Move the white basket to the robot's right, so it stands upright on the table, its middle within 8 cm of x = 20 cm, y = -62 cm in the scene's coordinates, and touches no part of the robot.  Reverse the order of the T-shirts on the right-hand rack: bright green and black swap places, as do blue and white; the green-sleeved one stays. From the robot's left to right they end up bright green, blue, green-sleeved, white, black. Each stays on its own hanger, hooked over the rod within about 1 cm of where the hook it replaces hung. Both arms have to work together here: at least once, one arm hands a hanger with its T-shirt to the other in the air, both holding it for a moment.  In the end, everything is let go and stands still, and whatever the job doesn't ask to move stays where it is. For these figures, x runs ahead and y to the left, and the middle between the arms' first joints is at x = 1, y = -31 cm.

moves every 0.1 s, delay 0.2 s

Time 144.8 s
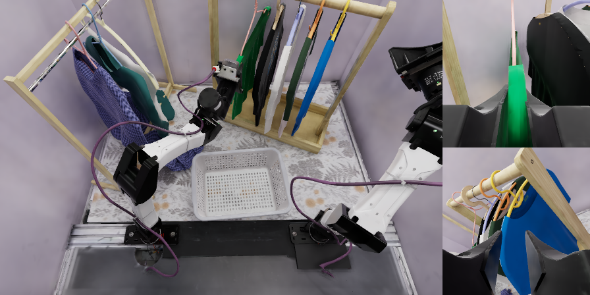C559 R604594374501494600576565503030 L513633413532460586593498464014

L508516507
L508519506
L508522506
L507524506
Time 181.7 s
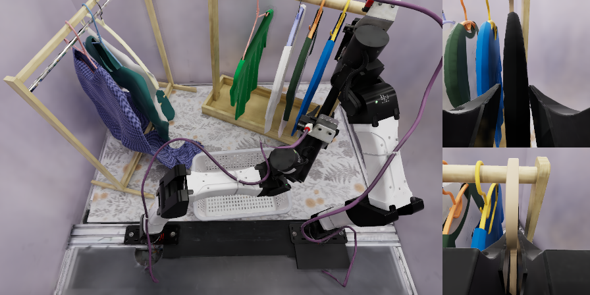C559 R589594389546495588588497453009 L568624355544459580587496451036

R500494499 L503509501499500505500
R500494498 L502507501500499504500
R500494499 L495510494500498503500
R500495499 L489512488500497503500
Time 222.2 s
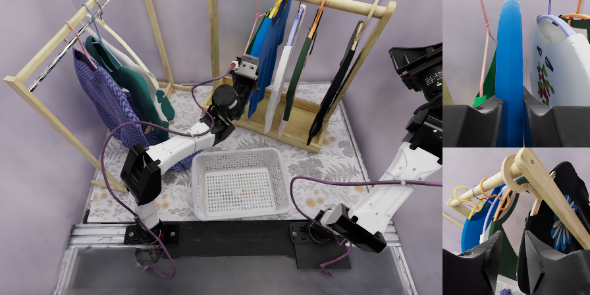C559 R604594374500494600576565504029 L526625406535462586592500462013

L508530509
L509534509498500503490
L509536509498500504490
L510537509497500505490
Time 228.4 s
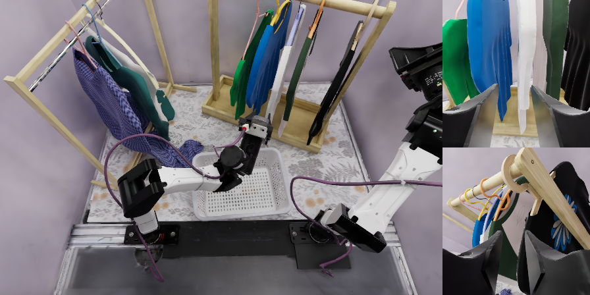C559 R604594374500494600576565504029 L531648373530465589594498467042

L509506501
L508505501
L508505500
L507505500
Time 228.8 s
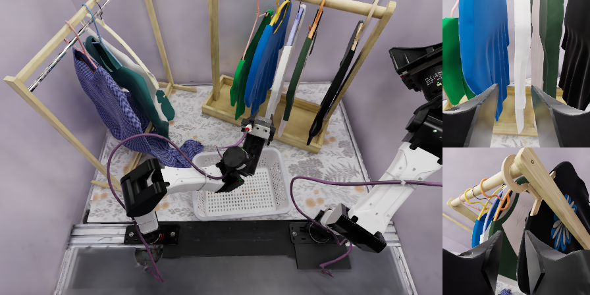C559 R604594374500494600576565504029 L532648373530466589595497467042

L505505500
L502502500
hold
hold
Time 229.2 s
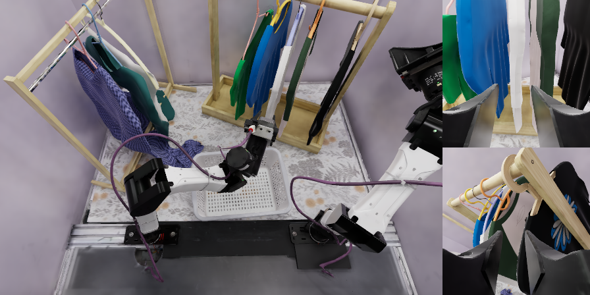C559 R604594374500494600576565504029 L534649373530466589595498468042

hold
hold
hold
hold
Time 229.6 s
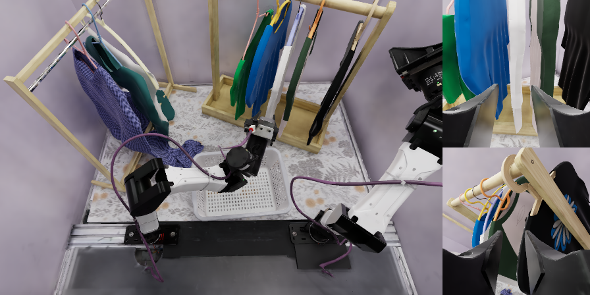C559 R604594374500494600576565504029 L534649373529467590595498468042

hold
hold
hold
hold
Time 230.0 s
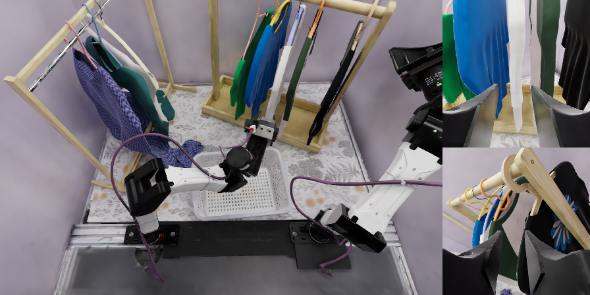C559 R604594374500494600576565504029 L534649373529467590595498468042

hold
hold
hold
hold
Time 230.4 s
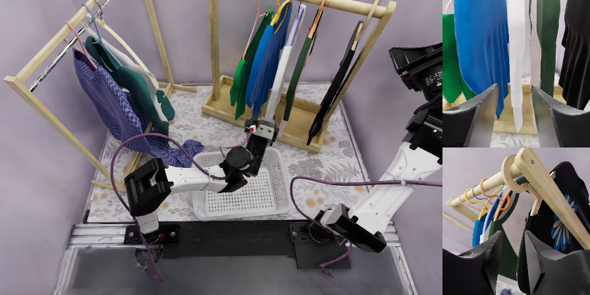C559 R604594374500494600576565504029 L534649373530467590595498468042

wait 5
L504496507500502499500
L508492513
L512489522
L515490530
L518497534
L520502535498502503500
L520502535498503503500
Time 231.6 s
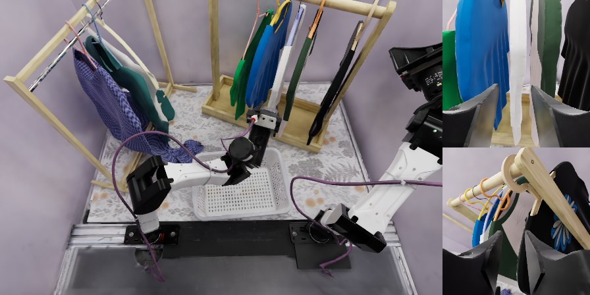C559 R604594374500494600576565504029 L537642380528464589595496469042

L518501534498503502500
L514504528498503502500
L512505524498502502494
L511507521498502502494
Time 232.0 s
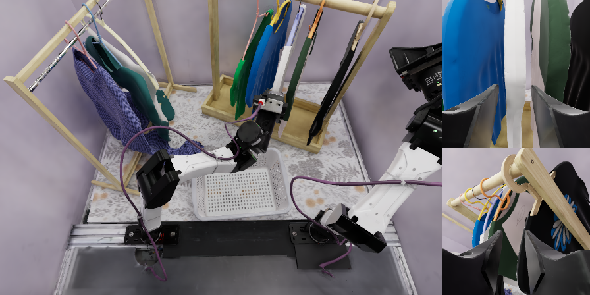C559 R604594374500494600576565504029 L541639390528465589595497469042

L510507517498502501500
L508507517
L507507516
L507505516
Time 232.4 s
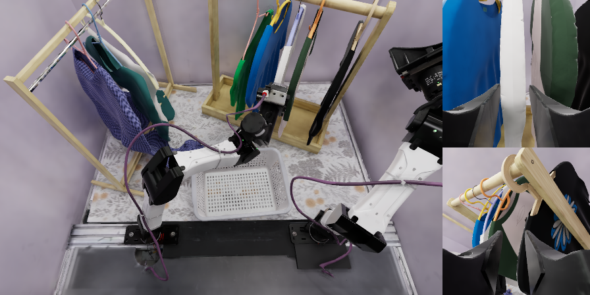C559 R604594374500494600576565504029 L543638394529466589595498469037

L506507513
L505508512498501501495
L505508513498501501495
L505506514
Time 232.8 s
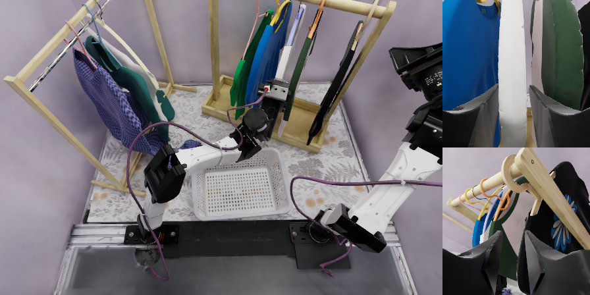C559 R604594374500494600576565504029 L544637396529466589595498469036

L504506514
L503508512
L503509509
L503510507
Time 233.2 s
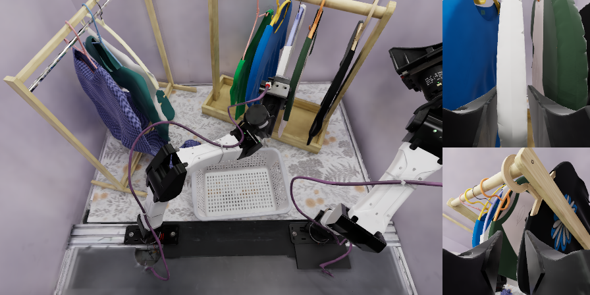C559 R604594374500494600576565504029 L544636398529466590595499469033

L503509507
L503509506
L502508506
L501505504499500499467
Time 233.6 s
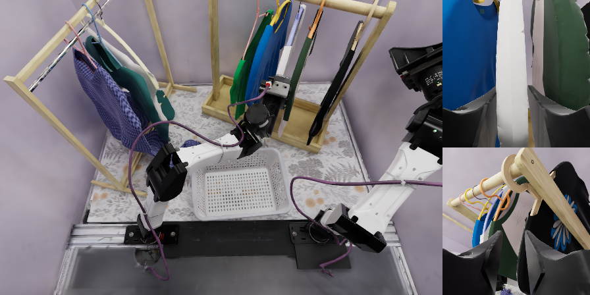C559 R604594374500494600576565504029 L545638399530467590595499468033

L500501501500500499467
L500498500500500499479
L501498498500500500491
L501498498501500500491
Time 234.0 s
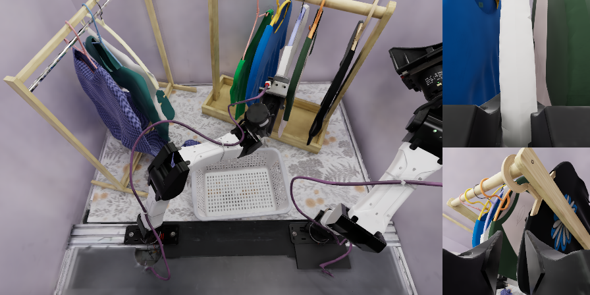C559 R604594374500494600576565504029 L545640400529468590595498468009

L500498499501500500491
L500498499
L500498498
L500498499
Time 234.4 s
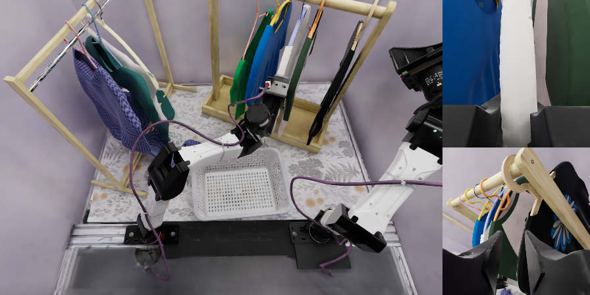C559 R604594374500494600576565504029 L545639400529468590595498468009

L500498499
L500498499
L500498499
L500498499
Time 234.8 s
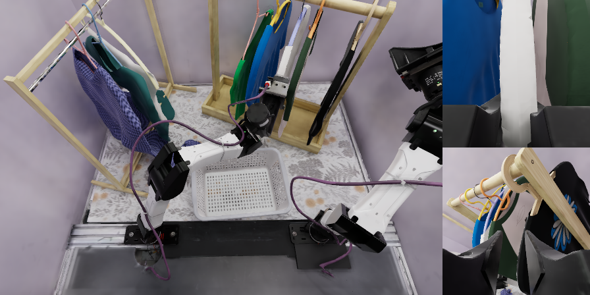C559 R604594374500494600576565504029 L545639400529468590595498468009

L500498499
L500498499
L500498499
L500498499
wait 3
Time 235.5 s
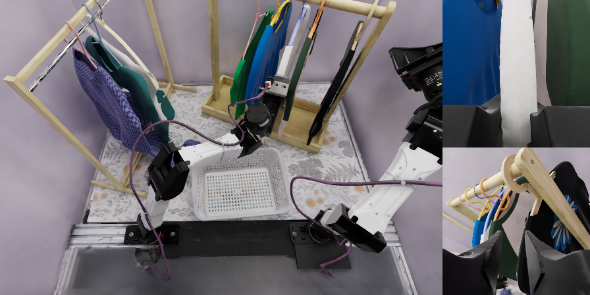C559 R604594374500494600576565504029 L545639400530468590595498468009

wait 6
L500495497
L499491496
L498487495
L496483494
L495483495
L494484496
L493484497
L493484498
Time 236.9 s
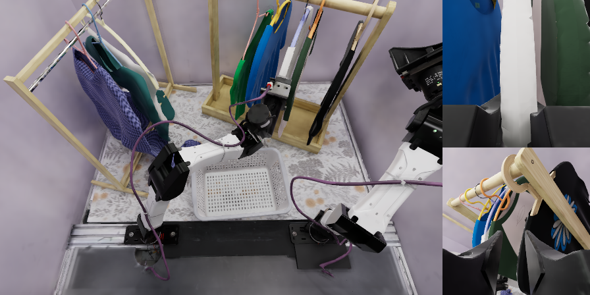C559 R604594374500494600576565504029 L546639399531468590595499467009

L493484498
L493484498
L493485498
L493486497
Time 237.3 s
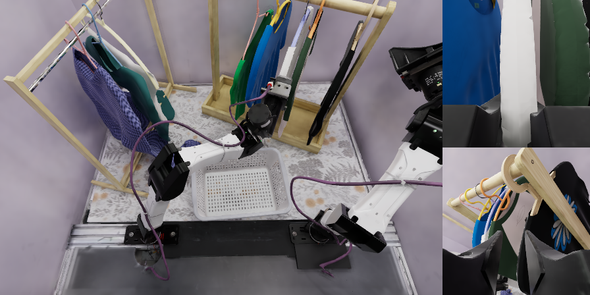C559 R604594374500494600576565504029 L546639399531469590595500467009

L492487497
L493487498
L494489498501499497491
L496492499
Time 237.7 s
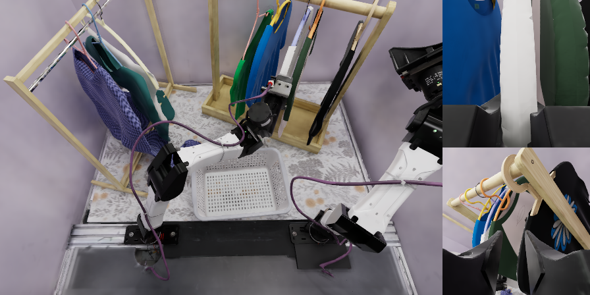C559 R604594374500494600576565504029 L546638399531469590595500467009

L498496500
L499498501
hold
hold
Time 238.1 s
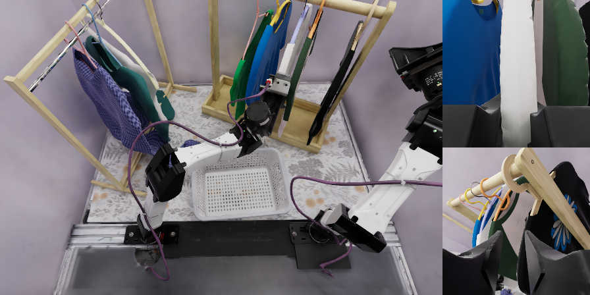C559 R604594374500494600576565504029 L545636399530469590595499468009

hold
hold
hold
hold
hold
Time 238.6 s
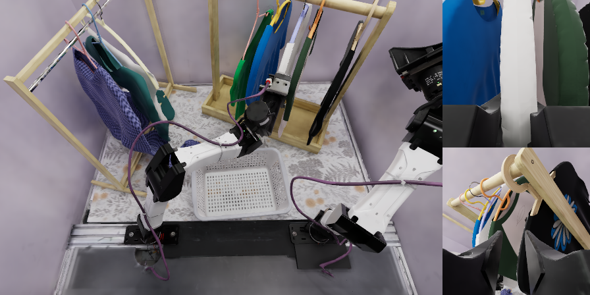C559 R604594374500494600576565504029 L544635399530468590595499468009

hold
L501502501
L501502501
L501503501
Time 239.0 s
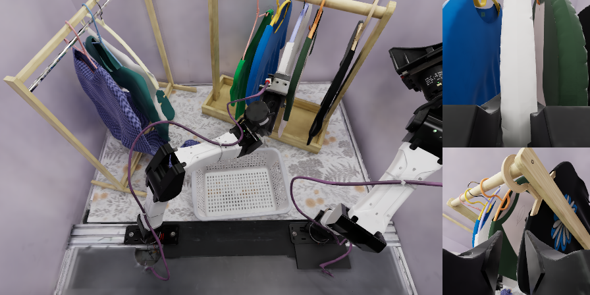C559 R604594374500494600576565504029 L544635398529467590595498468009

L501503501
L501503500
L501503501
L501500499
L501497498500500500491
L501494497
L500492496
L500491494
L500492493
L500491492
L499489491
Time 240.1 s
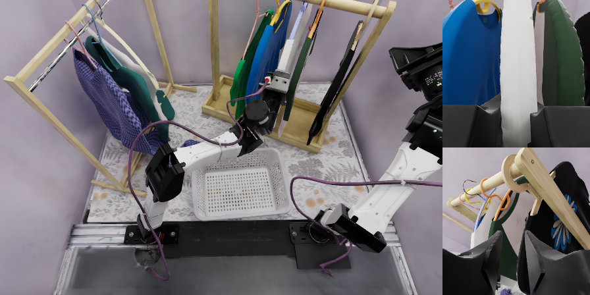C559 R604594374500494600576565504029 L544632398528466590595496469009

L497488490
L496487489
L494488488
L494489487
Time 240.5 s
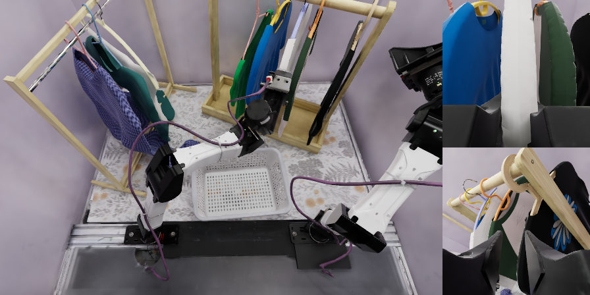C559 R604594374500493600576565504029 L545630397529467590595496468009

L493490485499500501491
L493493485
L493497483497500503491
L493501484496500504491
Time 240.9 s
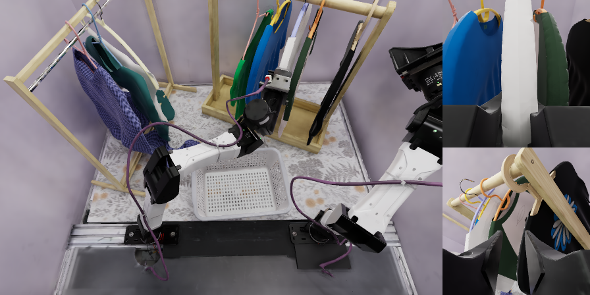C559 R604594374500494600576565504029 L543626394528465590595494468009

L494506485495500506491
L496509489495500506491
L497510491495500506491
L498511491495500506491
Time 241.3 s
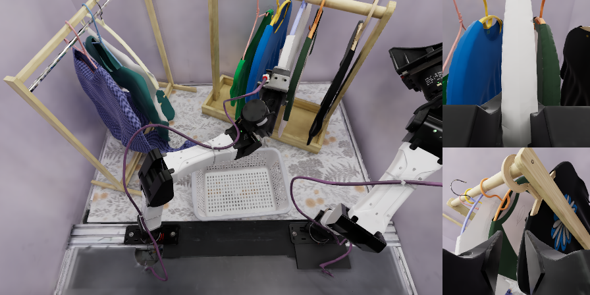C559 R604594374500494600576565504029 L542623390528466590595494468009

L498511490495500506491
L497510488494501505491
L498510490495501505491
L498511493496501504491
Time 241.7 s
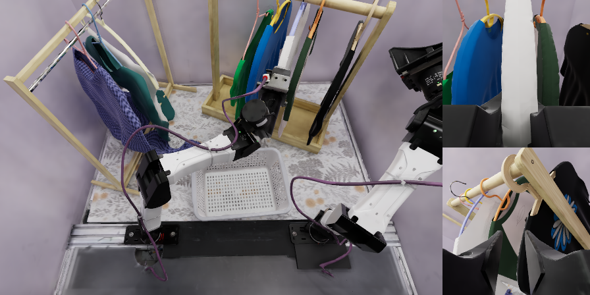C559 R604594374500494600576565504029 L541622388528469591595495469009

L499513496496500504491
L501515498496500504491
L502516498496501505491
L502515498497501504491
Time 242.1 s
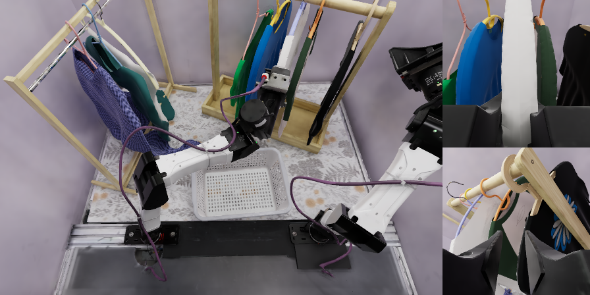C559 R604594374500494600576565504029 L540621387528470591595495469009

L502514497497501504491
L502509498498501503491
L501503498
L499498499
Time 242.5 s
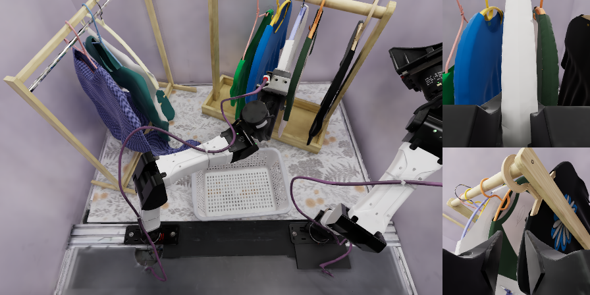C559 R604594374500494600576565504029 L540625386529473592595497469009

L498496500
L499497500
hold
hold
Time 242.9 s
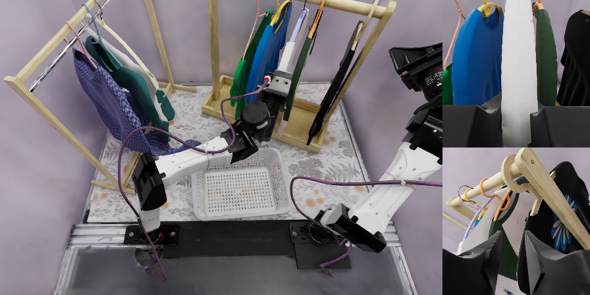C559 R604594374500494600576565504029 L540625386530474592595498469009

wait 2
L494497493498499499491
L488494485495497498491
L479490474493497498491
L472486467492496499491
L476489472493497500491
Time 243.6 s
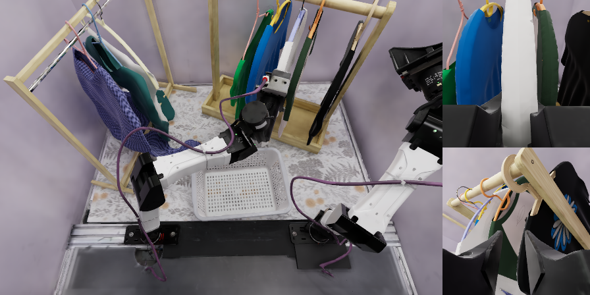C559 R604594374500494600576565504029 L538624383528476593595496470009

L475492473493497502491
L478499474493497505491
L477504472492497508491
L485508480493497508491
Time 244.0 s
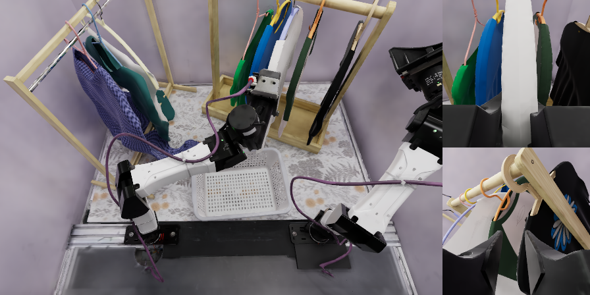C559 R604594374500494600576565504029 L530615372527478594595490470009

L484505478494498507491
L483503476494499507491
L479501472494499508491
L482501477495499507491
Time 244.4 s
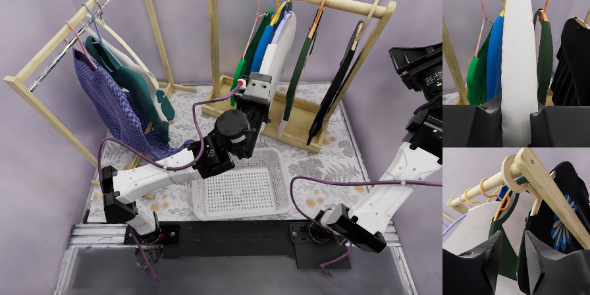C559 R604594374500494600576565504029 L524613364528483594595492470009

L480496476497500506491
L479495476497500506491
L477493473497500507491
L482496479497499506491
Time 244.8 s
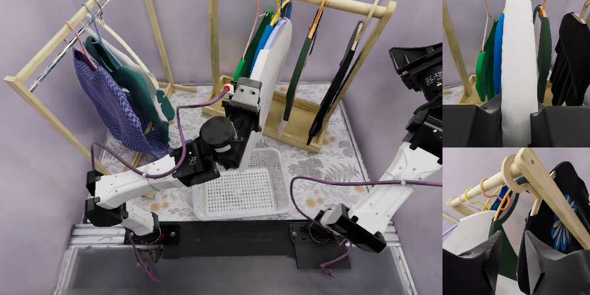C559 R604594374500494600576565504029 L517609355531485594594492468009

L480492478498500506491
L478489478499501506491
L474487475499501507491
L478489480500501506491
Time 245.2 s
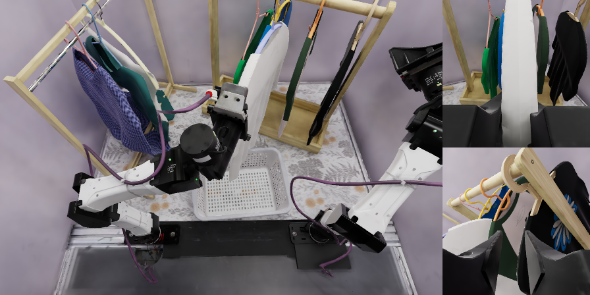C559 R604594374500494600576565504029 L512606347533487593594492465009

L476488481500502507491
L476489481500502508491
L475489478501503510491
L482493482501503510491
